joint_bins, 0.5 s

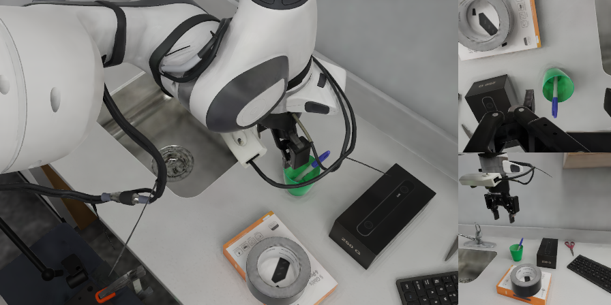R joints -2 -14 -3 -138 1 133 13, 494 -32 272, 14 2 -99, 30 95 6, 72. Camera 119 -275 897, 41 38 -83, 68 -73 0

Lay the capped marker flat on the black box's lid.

116 158 143 125 77 185 195 187
